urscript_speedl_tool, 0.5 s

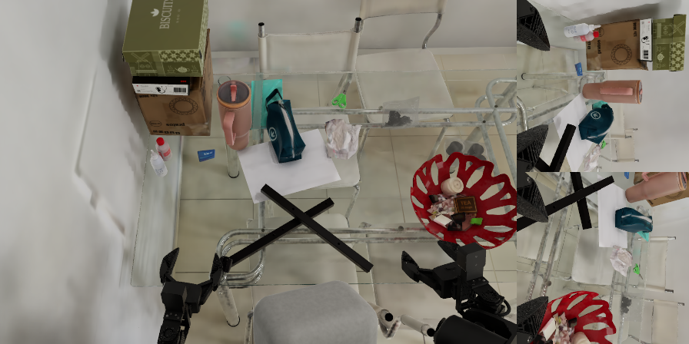R 389 1083 350, -23 59 77, 96 2 27, 92. L -174 1093 347, 14 29 95, 99 1 -15, 92. Camera 1300, -2 89 46, 100 2 0

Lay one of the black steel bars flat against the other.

speedl(in_tool([-0.003, -0.110, 0.118, 0.27, -0.24, -0.31]), a=5) # right
rq_move(61) # right
speedl(in_tool([0.000, 0.000, 0.000, 0.00, 0.00, 0.00]), a=5) # left
rq_move(0) # left
